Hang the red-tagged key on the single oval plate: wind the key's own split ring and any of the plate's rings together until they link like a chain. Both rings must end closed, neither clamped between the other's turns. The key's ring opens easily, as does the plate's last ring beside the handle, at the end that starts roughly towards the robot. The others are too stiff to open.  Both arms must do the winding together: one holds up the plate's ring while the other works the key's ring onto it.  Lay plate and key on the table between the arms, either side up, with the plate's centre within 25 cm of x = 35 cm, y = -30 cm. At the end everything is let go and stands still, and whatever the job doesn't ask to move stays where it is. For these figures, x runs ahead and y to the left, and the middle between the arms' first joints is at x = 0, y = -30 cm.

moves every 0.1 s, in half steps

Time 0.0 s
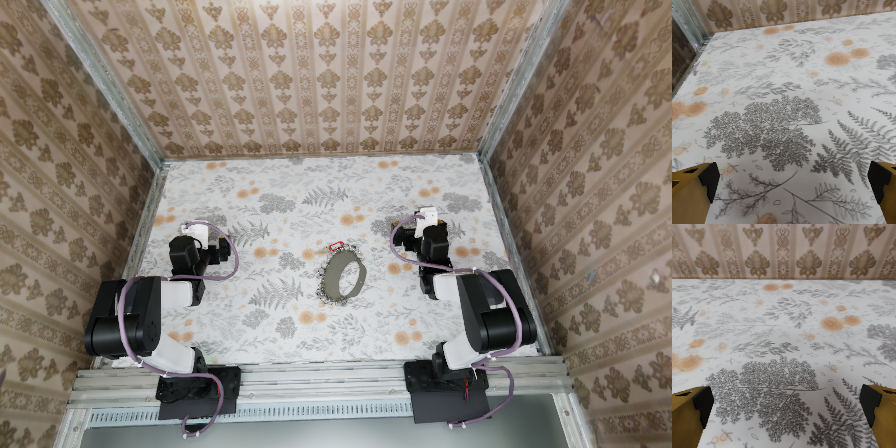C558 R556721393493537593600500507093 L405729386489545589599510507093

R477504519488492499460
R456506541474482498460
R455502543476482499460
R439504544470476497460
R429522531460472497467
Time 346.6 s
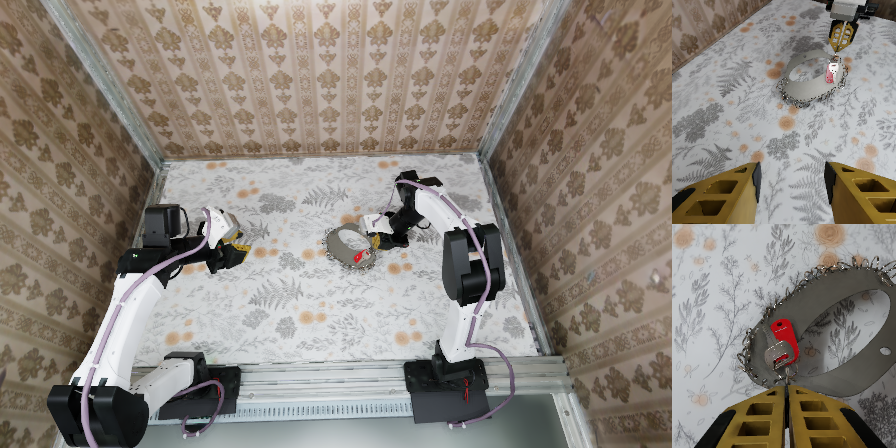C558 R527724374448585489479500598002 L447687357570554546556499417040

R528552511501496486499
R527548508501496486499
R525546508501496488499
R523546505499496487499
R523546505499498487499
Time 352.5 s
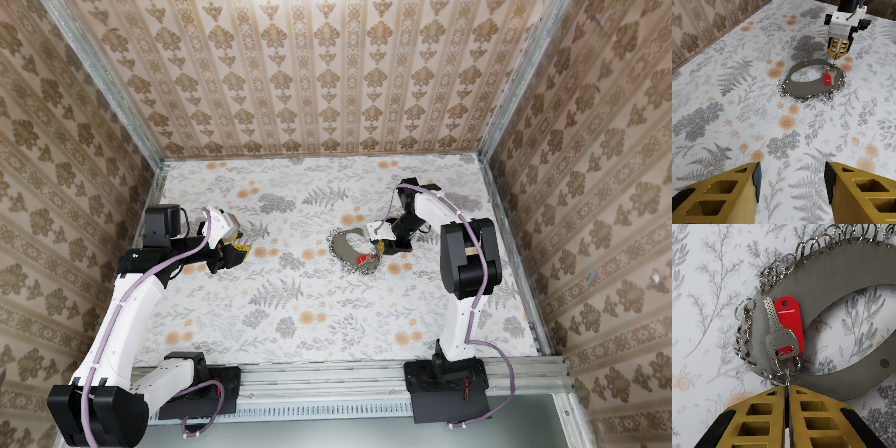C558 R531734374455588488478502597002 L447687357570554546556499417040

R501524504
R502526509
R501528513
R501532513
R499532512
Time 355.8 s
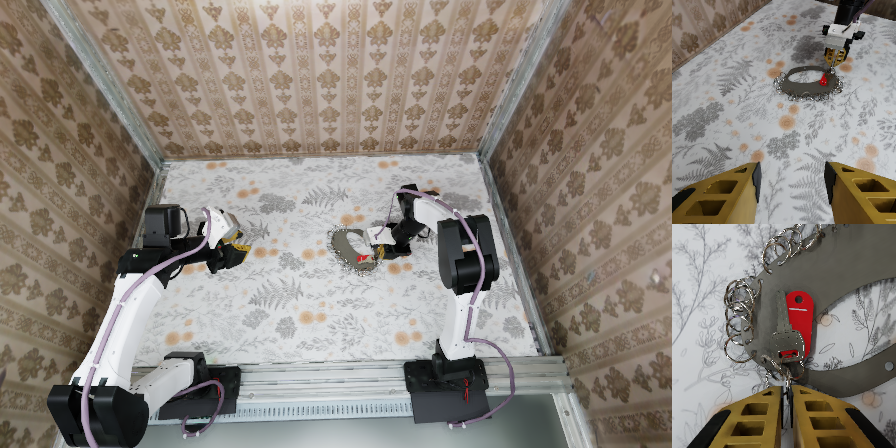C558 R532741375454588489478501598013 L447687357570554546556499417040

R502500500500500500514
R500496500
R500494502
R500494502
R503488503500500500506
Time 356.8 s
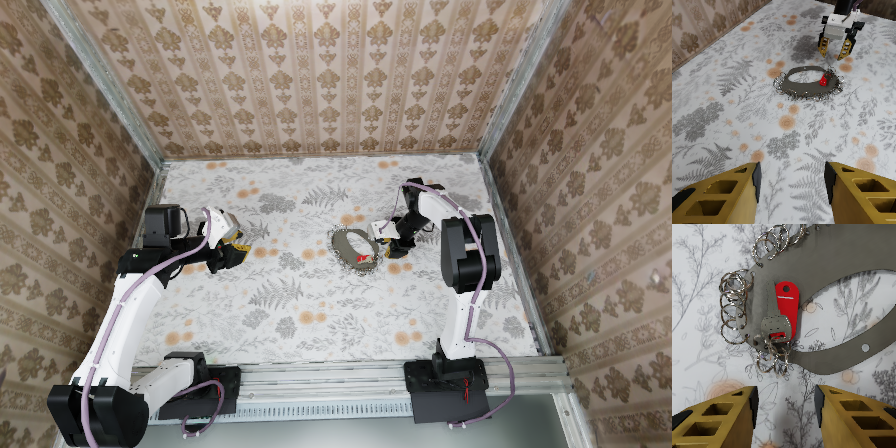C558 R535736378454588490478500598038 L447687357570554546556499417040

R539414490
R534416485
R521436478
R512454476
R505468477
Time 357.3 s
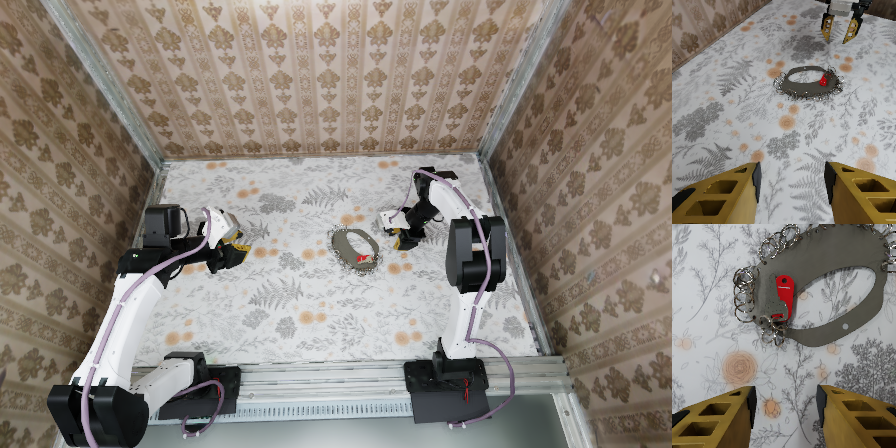C558 R540728379454588489478501597039 L447687357570554546556499417040

R504472480
R504472484
R502474490
R503482495
R502492498
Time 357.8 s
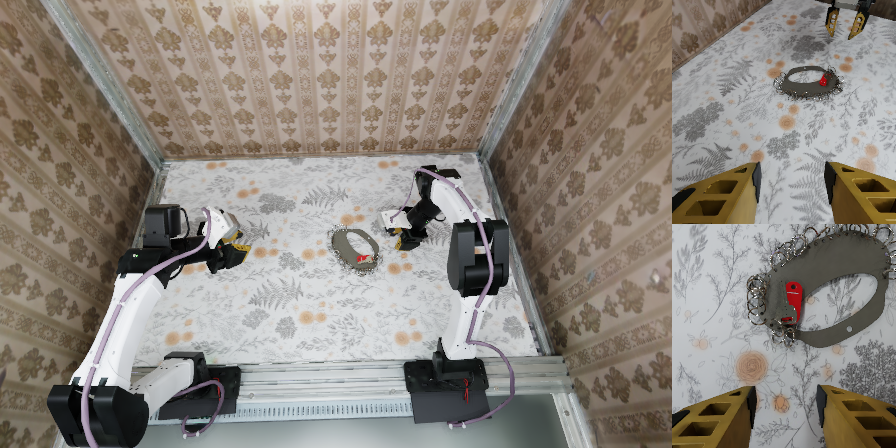C558 R540724377455588488477501597039 L447687357570554547556499417040

hold
hold
hold
hold
hold
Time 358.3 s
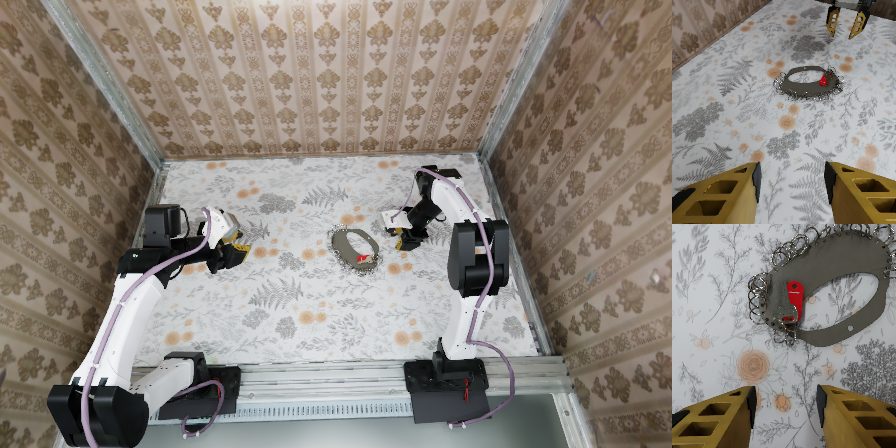C558 R540724377455588488477501597039 L447687357570554547556499417040

hold
hold
hold
hold
hold
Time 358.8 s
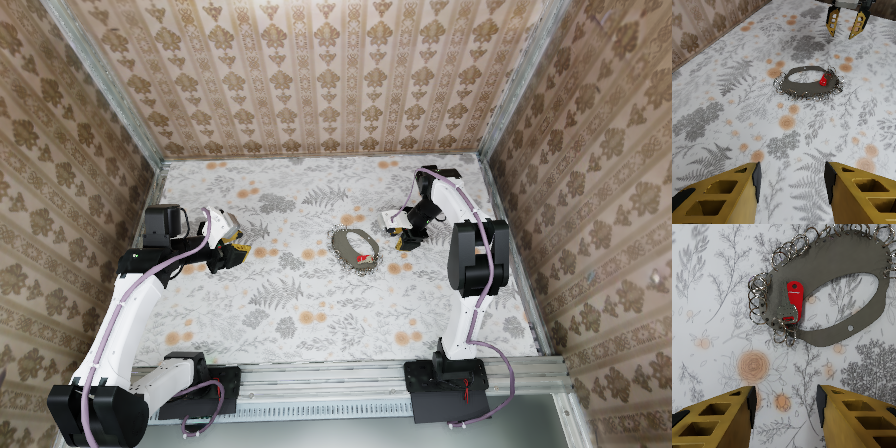C558 R540724377455588488477501597039 L447687357570554547556499417040

hold
hold
hold
hold
hold
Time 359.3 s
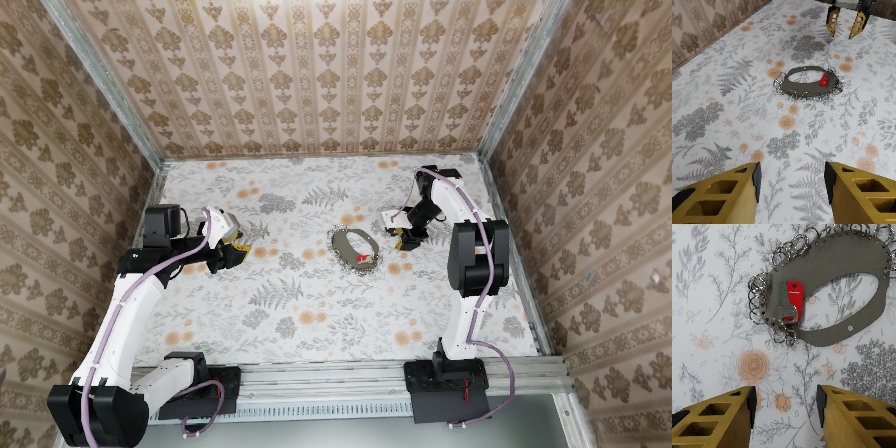C558 R540724377455588488477501597039 L447687357570554546556499417040

done
